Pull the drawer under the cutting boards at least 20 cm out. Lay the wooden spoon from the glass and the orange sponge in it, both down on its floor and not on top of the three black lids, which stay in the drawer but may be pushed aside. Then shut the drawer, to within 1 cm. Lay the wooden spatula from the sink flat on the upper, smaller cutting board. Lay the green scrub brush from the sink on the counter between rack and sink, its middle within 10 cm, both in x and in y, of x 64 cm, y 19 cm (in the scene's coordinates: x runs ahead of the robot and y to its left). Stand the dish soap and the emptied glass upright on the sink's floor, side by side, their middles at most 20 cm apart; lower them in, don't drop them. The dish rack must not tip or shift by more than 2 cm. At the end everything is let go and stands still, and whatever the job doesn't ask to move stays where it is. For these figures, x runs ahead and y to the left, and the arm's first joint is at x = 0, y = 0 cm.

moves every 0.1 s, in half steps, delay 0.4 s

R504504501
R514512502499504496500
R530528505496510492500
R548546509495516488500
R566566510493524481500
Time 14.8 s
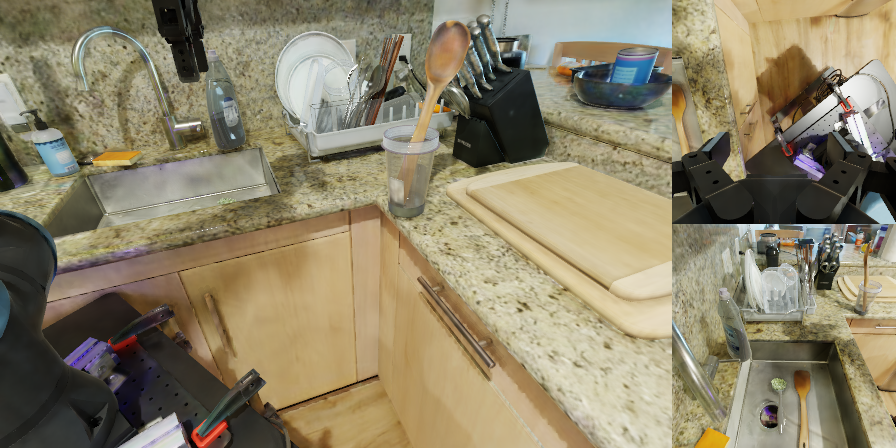C533 R456518363498600498520499402085

R582584513493530477500
R594600515493538470500
R600612515492544466500
R603622513496548461500
R599628510497552457500
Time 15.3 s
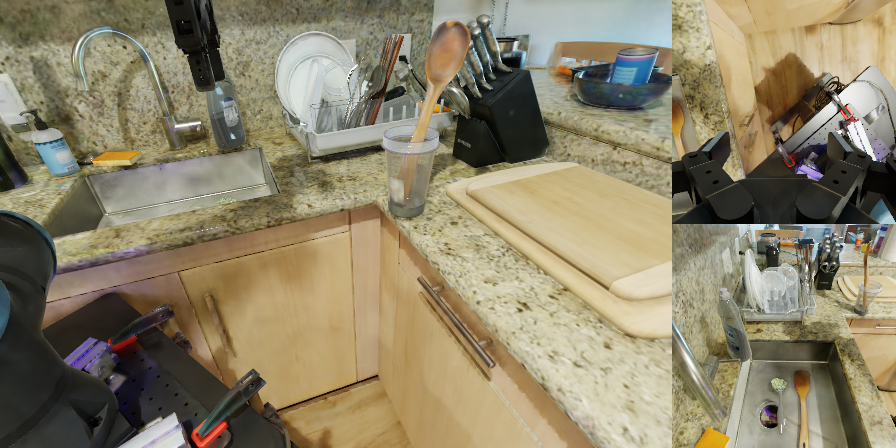C533 R461522364503600497514496401085

R592630506500554454500
R582628500502556453500
R571624493507558452500
R559618487509558451500
R546608481511556451500
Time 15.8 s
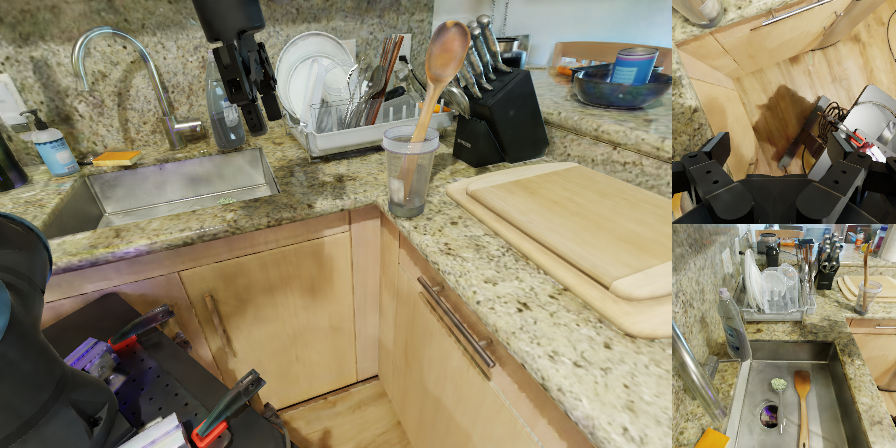C533 R477538366520598491490493401085

R532598477515554452500
R521586473516550455500
R512572470518546457500
R503560470516542463500
R497548470515536467500
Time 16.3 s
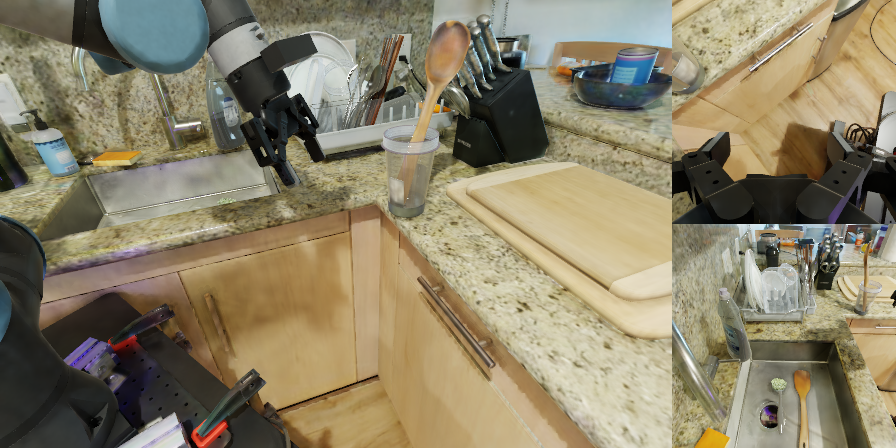C533 R488555366541590485461503408085

R494538473512528474500
R492528479508520482500
R492520485506512489500
R495514490502506494500
R495510494
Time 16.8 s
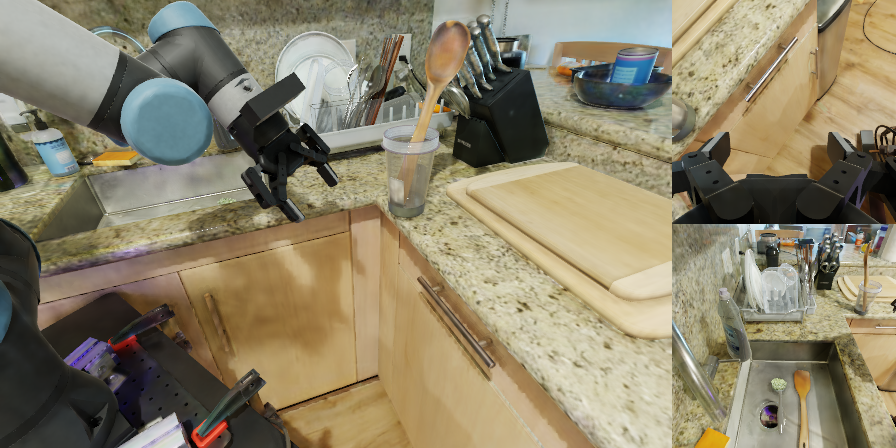C533 R491565362556581481443521421085

R495508496
R495508496
R497506497
R496504499
hold
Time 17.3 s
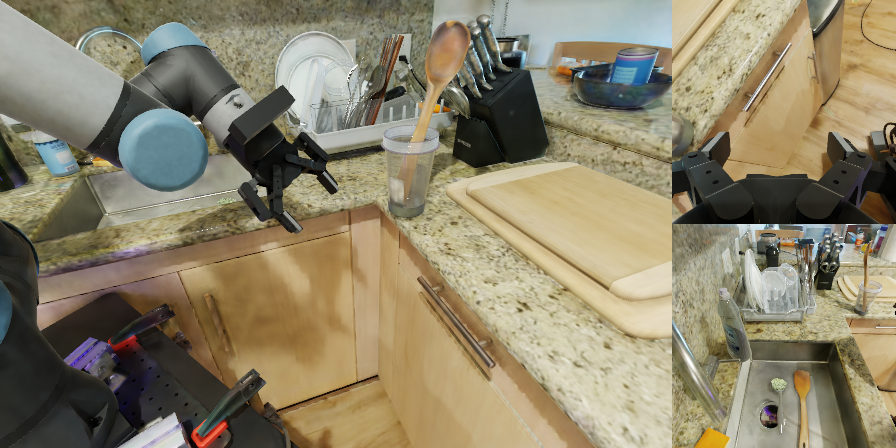C533 R491567360560577480440528425085

hold
hold
hold
hold
R506500502501502498500
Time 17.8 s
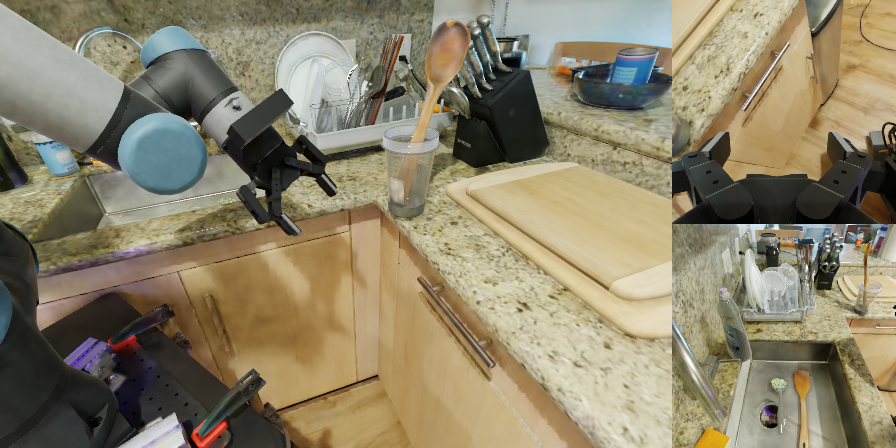C533 R490568360560577480439527425085

R517504505504506495500
R535510509507510490500
R556518515510516482500
R578528520514522477500
R594540521518528470500
R605552518522534465500
R609566513525538462500
R607578506528542456500
R601590498531542455500
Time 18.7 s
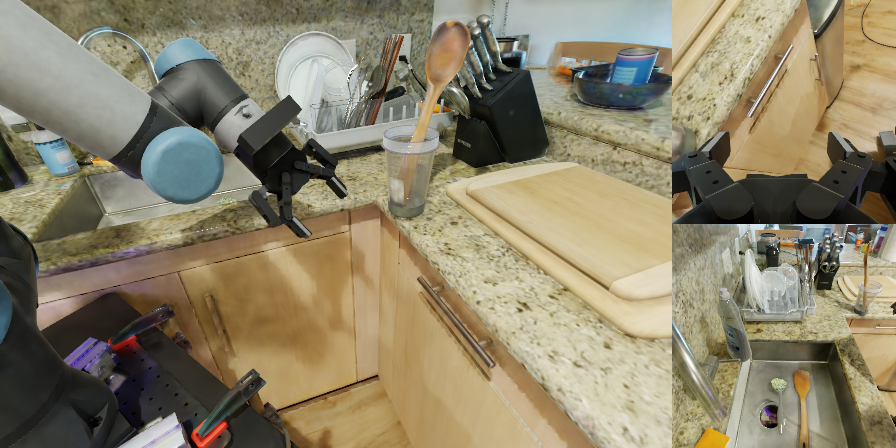C533 R495570361563575479437533430085

R589600490531542453500
R576606480533542454500
R558608470533540456500
R543604463530538457500
R527598460529534461500
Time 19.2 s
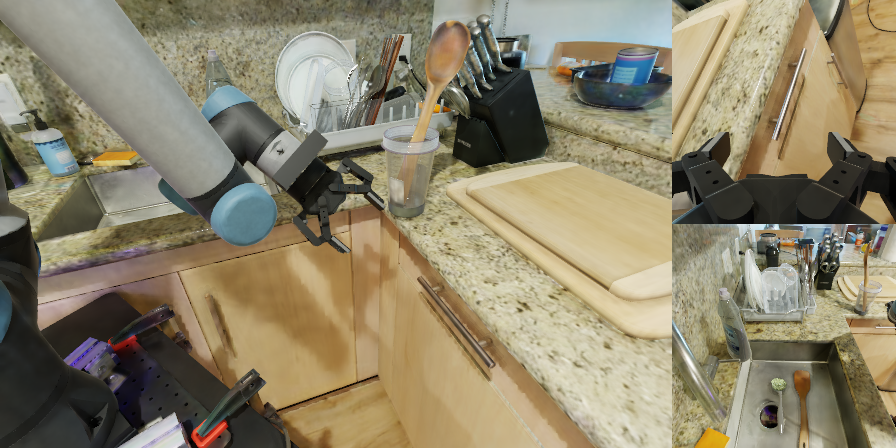C533 R511581363572564474434554448085

R515588459525530466500
R508572463522524471500
R503554470515518480500
R503534478511512487500
R502520486505508491500
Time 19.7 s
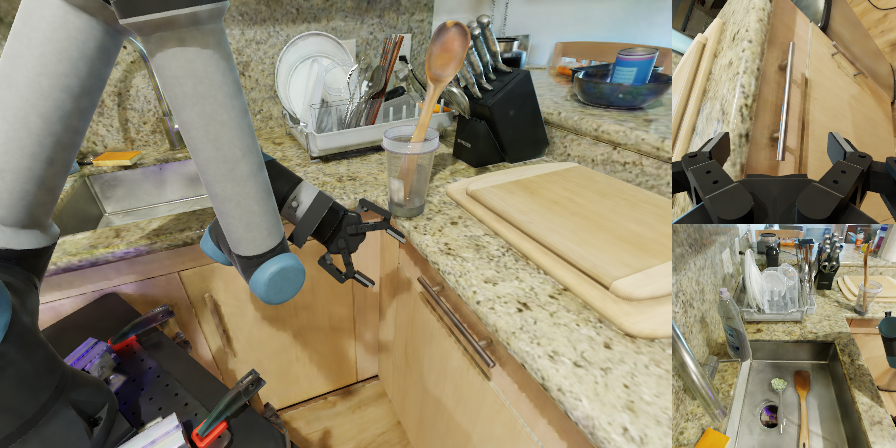C533 R519596360580551468440575471085

R502510492504504495500
R502504494
R503500497
R503500497
hold
